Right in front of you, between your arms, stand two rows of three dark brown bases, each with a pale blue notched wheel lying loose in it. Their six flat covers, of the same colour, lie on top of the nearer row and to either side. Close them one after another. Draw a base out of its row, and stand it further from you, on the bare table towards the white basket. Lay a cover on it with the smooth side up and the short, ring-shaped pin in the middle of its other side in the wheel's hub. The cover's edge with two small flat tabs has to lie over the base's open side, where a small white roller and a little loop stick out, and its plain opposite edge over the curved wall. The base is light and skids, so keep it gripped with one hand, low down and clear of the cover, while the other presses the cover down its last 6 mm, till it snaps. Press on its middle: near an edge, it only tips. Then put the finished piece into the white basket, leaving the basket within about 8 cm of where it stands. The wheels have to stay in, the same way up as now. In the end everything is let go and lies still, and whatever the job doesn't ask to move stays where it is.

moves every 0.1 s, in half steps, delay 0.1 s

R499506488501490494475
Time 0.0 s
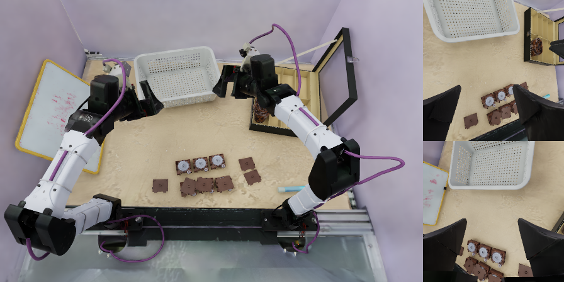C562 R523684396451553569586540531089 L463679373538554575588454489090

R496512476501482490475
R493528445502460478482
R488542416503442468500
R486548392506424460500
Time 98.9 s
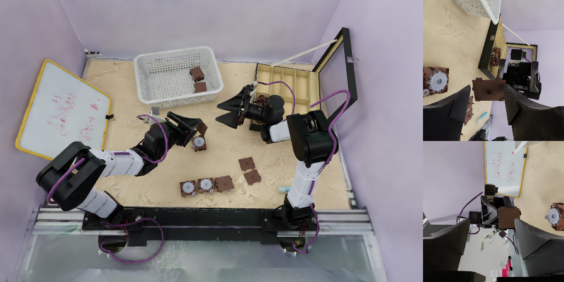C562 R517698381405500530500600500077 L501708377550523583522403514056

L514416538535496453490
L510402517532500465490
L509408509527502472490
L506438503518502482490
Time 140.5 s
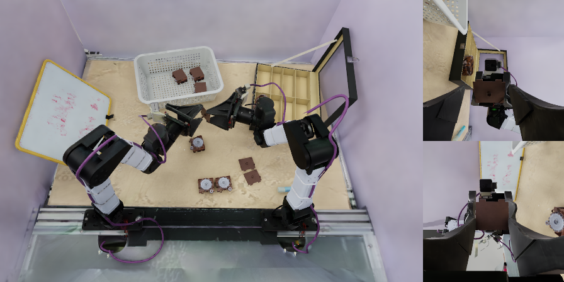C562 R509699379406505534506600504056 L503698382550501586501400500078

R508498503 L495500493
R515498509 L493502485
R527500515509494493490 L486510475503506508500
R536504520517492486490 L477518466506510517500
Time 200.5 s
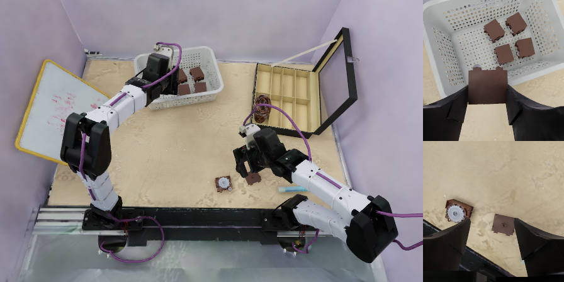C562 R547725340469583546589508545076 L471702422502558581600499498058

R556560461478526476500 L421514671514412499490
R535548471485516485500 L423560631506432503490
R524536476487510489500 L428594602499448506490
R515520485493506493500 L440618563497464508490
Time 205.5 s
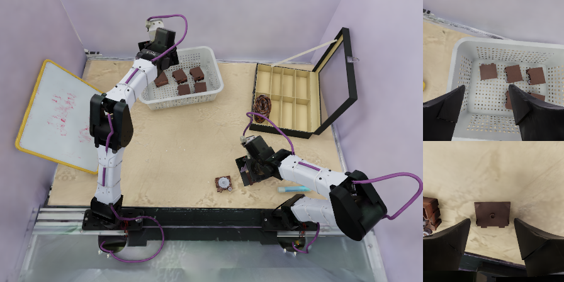C562 R553741335489594533594499534076 L465697438480555581597500525075

R500500502498500500460 L602448337479576512500
R500500502498500500460 L598448337479576512500
R500498502498500500460 L595452332479576512500
R500490500502500502460 L591466330479578514500
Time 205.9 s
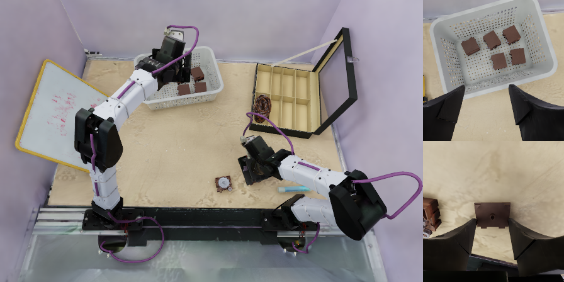C562 R553741335489594533594499534056 L483688411508563577599505485076

R500482500504500504460 L587480328479578514500
R502458502511498507490 L581516329479576514500
R504438504517498512490 L578544333481574514500
R516422520527486511490 L576570337485572515500
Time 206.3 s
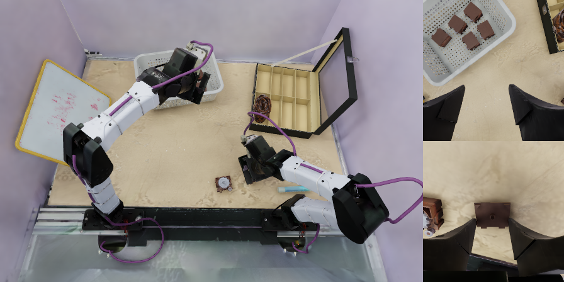C562 R552737336485591539594501534056 L496687386530571564587507451076

R527414535533476507490 L579580343487570511500
R542412562544460502490 L583578349491570507500
R548410585551444497490 L588568358494570501500
R547408601559430494490 L592564362496570498500
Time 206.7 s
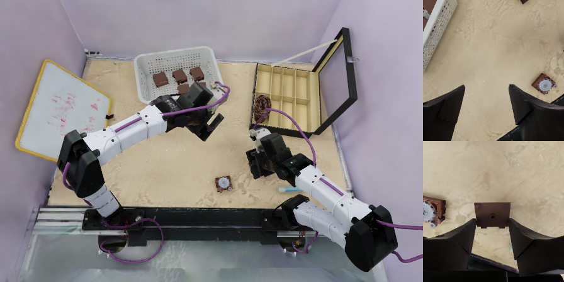C562 R558728342480583552592497540056 L505701364539580546568508427076

R537400616567418492490 L594562362496568496500
R524390625577410491490 L593564364496568496500
R513382632583406490490 L593566364494566495500
R493380630590410485490 L581580389494556497500
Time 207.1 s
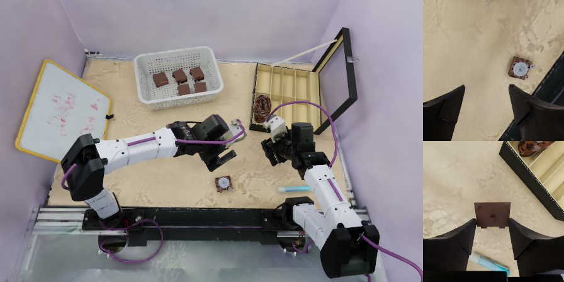C562 R571717359467568566577479560056 L518713339551582526537506407076

R478376626594414479490 L563594408494546499500
R456380620599426469490 L539580446496530498500
R448378618606438464490 L529560473499520494500
R444388617608448462490 L525526490501512490500
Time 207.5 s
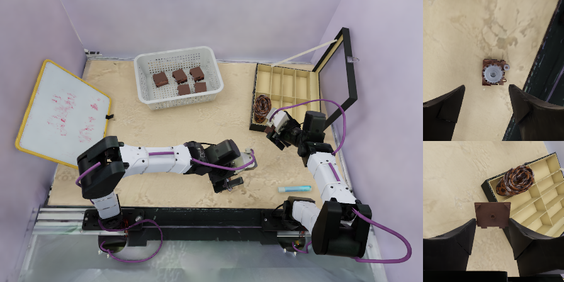C562 R569708375451549572551448569056 L523727328552584515522504402076

R441402611608456460490 L523508494501510490500
R446426605604460460490 L517502494501510494500
R446434603606464460490 L511504493498510496500
R448442603608468460490 L509506491498508498500
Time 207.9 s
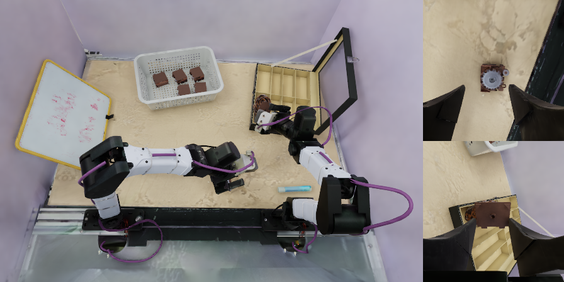C562 R562705391443529577526418551056 L525728329555582515521504402076

R446448599610468462490 L507506491498508498500
R443438587600470467490 L505508492498506500500
R444420579591474473490 L503508494
R449392565578480483490 L501506494
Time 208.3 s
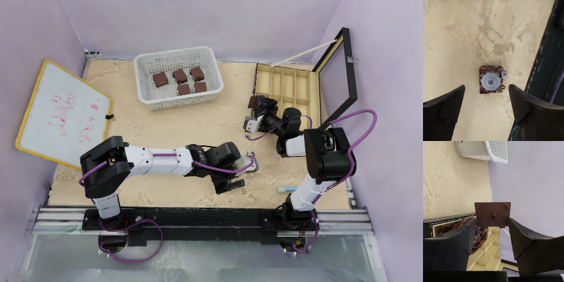C562 R555712405437516576506403525056 L526728328556582513518503402076

R457390550561486490490
R472420523541490494490
R483446510524492496490
R489462507516494498490
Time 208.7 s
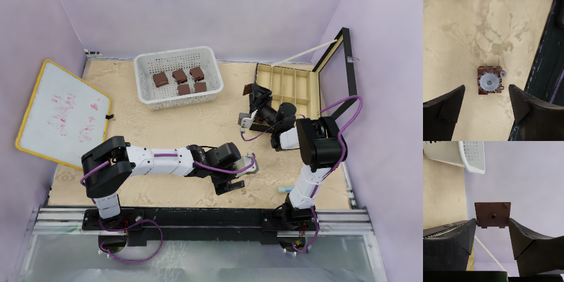C562 R551702410434502575502400505056 L526729327556582512517503402076

R491468507514496499490
R493470507512496499490
R493470507512496499490
R493474505510496499490
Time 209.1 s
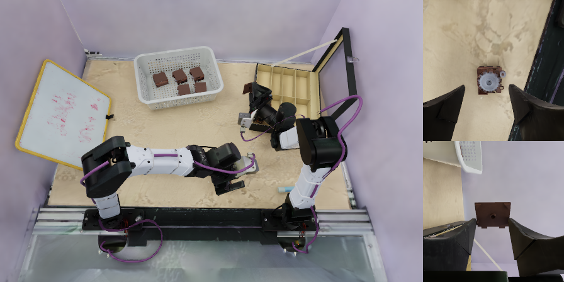C562 R550701411434501575502400503056 L526729327556582512517503402076

R494482501508496499490
R496492498
hold
hold
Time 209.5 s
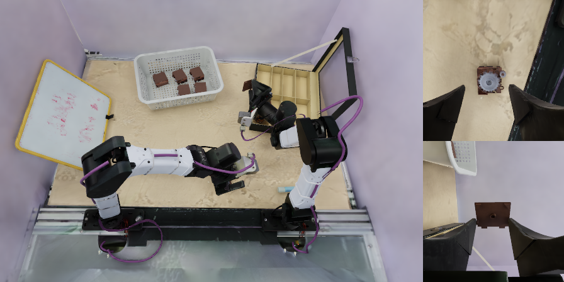C562 R550698411432498573501400498056 L526729327556582512517503402076

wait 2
L498506502
L500512502500500502500
L500528502497500506500
L504540502497500508500
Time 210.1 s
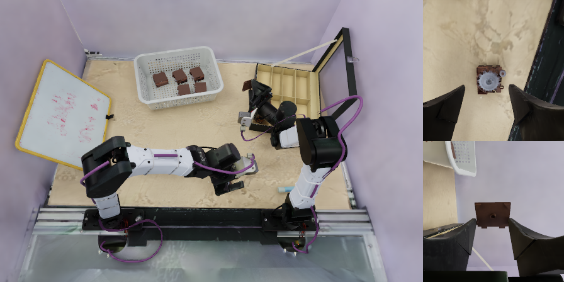C562 R549698411432498573501400498056 L526730327555583512517503402076

L504554502495500512500
L506554505495500512500
L508540505497500508500
L513522507
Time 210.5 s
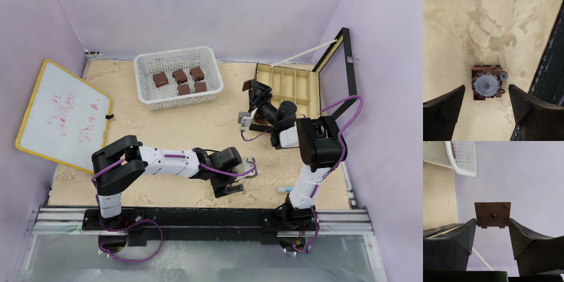C562 R549698411432498573501400498056 L524739326548587509517501401076

L517504508
L517496510
L515494509
L513494507
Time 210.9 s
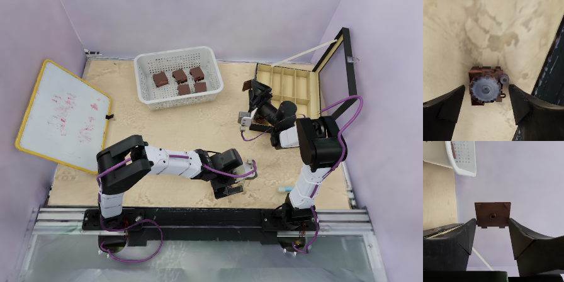C562 R549698411432498573501400498056 L525740327548587509517501401076

L511496507
L511496507
L511496507500500498460
L511494507500500500460
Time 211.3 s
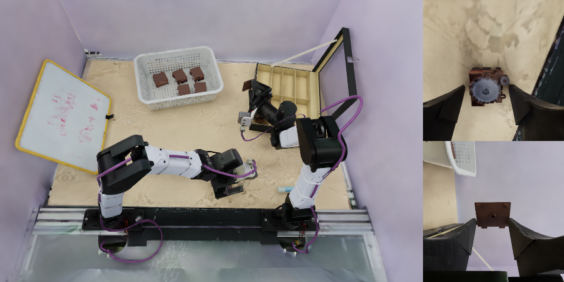C562 R549698411432498573501400498056 L525741327548587509517501401071

L510492505500500498460
L504494502500500500460
L496492500500500500460
L496486498500500498460
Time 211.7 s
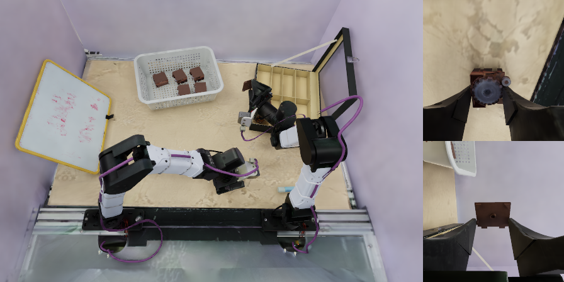C562 R549698411432498573501400498056 L527740327549587510517502401049

L494466501503500494490
L494448503503500488490
L485428515506492484490
L474416522506484482490
L448430539503466488490
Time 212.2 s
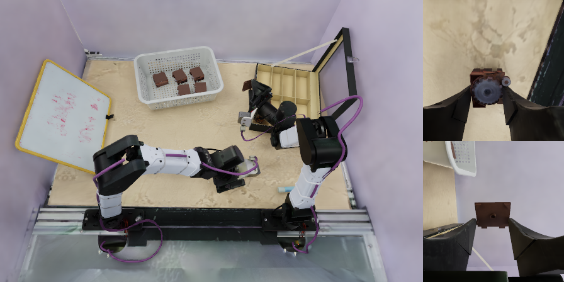C562 R549698411432498573501400498056 L528734328553584511517502402049

L427452553499450494490
L405482567494428503490
L392504574491412509490
L384514577489402513490
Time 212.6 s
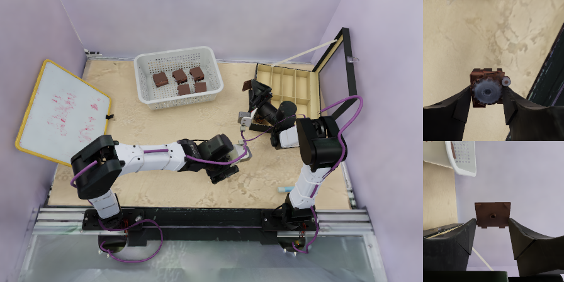C562 R549698411432498573501400498056 L519725337553581524541500409049

L380518579489398513490
L376518580489394511490
L374518580491394511490
L372524578493392509490
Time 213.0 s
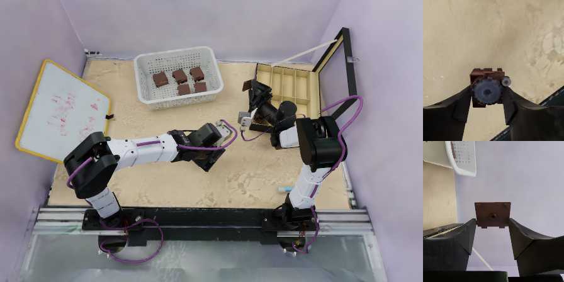C562 R549698411432498573501400498056 L507727348536585538574498433049

L372528576495392508490
L374536572497396506490
L377546570497400506490
L390554558497414508490
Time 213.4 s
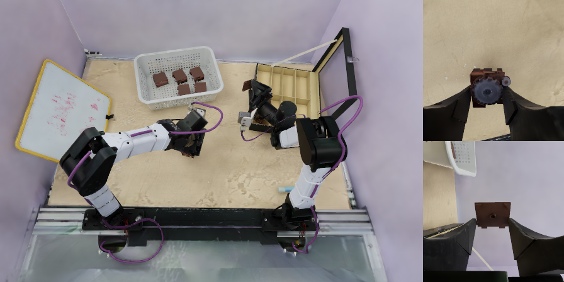C562 R549698411432498573501400498056 L492729361515587548597497475049

L405558545497426510490
L429554525499446510490
L447546513501460508490
R483502488498494500490 L461536506503474506490
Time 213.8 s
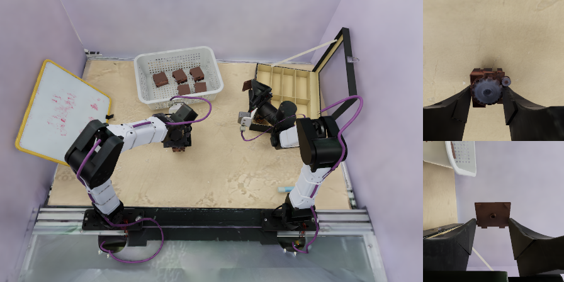C562 R549698411432498573501400498056 L482736368499588547600498506049

R468502475498490500490 L469528505503482506490
R429500443500478500490 L473520505503486506490
R394494415502466500490 L474516503503488506490
R368480393504458502490 L472512501503488508522
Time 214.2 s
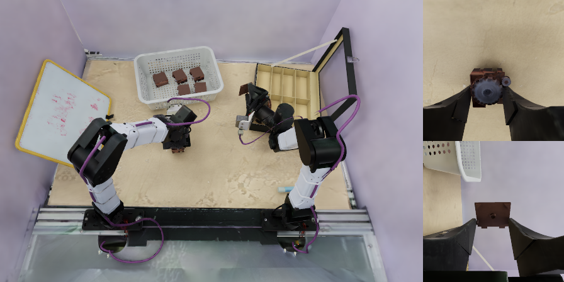C562 R542703405427502568500400503056 L481739369497588547599497511049

R357468384510452503490 L472512501503490508522
R362464386512454505490 L472502499505490507521
R368468391512456505490 L472494499508490505500
R398472414510466505490 L474468498510490497500
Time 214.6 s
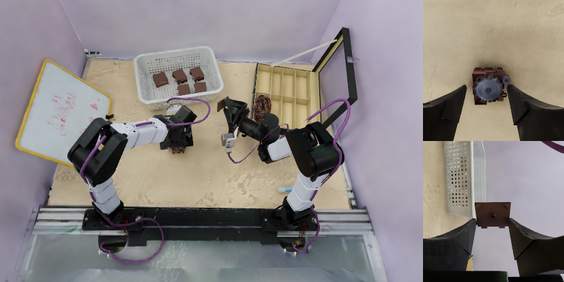C562 R519702387412502548500400503056 L480740369495588547599498513070

R426470435510474505490 L482438502515492489500
R465468466510488505490 L491412507517492471508
R487470487510494505490 L499402510514492457508
R497472494508498505490 L507404507506492438506
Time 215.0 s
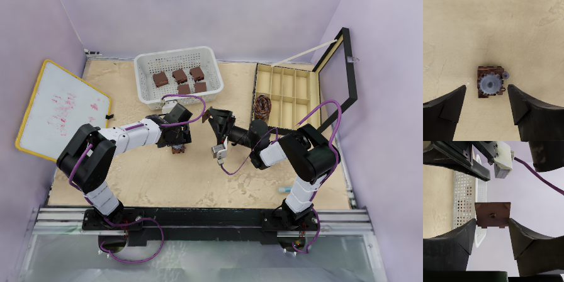C562 R510702380408501539500400503056 L480730370501584554598489514075

R498476496508498505490 L522404506499496424500
R498476496508498505490 L535400507497500411500
R498476496508498505490 L548394507495502403500
R498476496508498505490 L556390505496508399500
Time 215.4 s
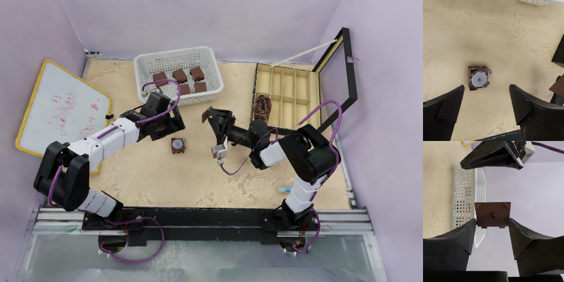C562 R510701380408500539500400502056 L480713375530576558586452519078

R498482498506498503490 L562384504496510397500
R498490498 L566390506498522399500
L568394507502530400500
L567418509507544404500
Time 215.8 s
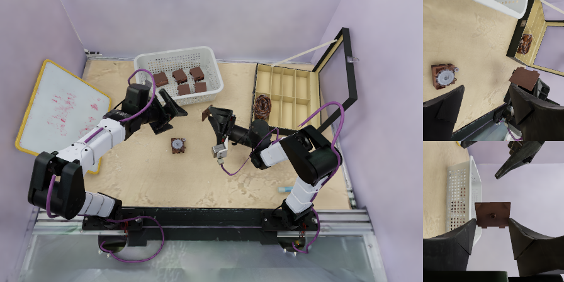C562 R510698379407498538502400499056 L486699378561556556556419519078

L567444511511556407500
L564478508514560413500
L556492503520562418500
L543484494527552432500
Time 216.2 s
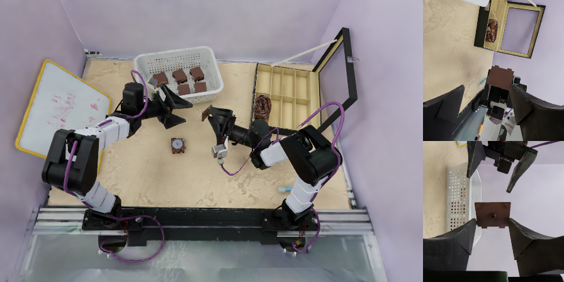C562 R509698379407498538502400499056 L494701383587527541523404514078

L529470489529542445500
L514456481530530461500
L504448480527520474500
L500448482522514484500
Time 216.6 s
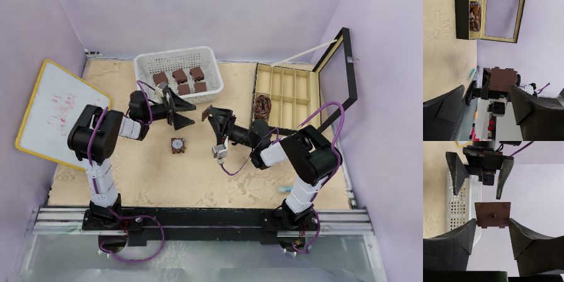C562 R509698379407498538502400499056 L498703384595507530505400507078

L497464488515510491500
L497478490509506495500
L497484494506504497500
L498488496
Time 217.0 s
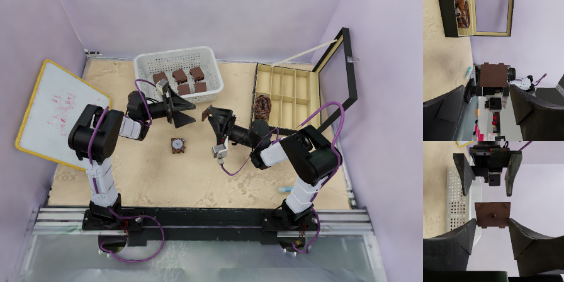C562 R509698379407498538502400499056 L498699382597501526501400501078

L498492498
L498494500
hold
hold
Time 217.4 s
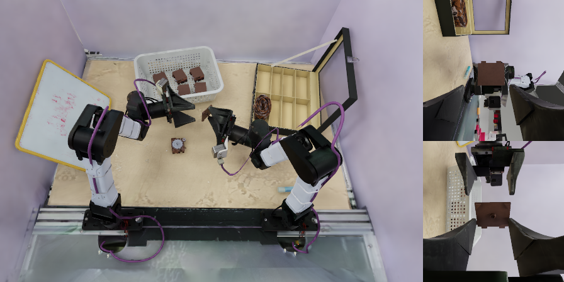C562 R509698379407498538502400499056 L498698381597499525500400499078

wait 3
L508498501500502500500
L514498499
L528496497500506500500
L541498494498508500500
L549502491498508502500
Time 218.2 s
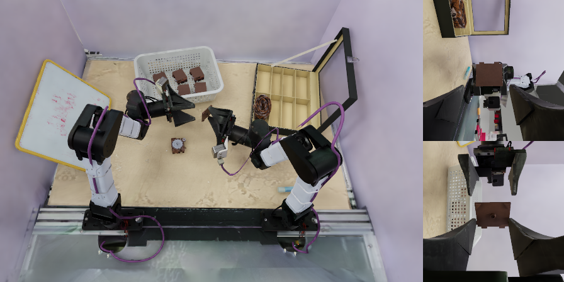C562 R509698379407498538501400499056 L499696382597498524499400497078

L556508485496506502500
L546516486492504503500
L535518493494498503500
L522518502494496503500
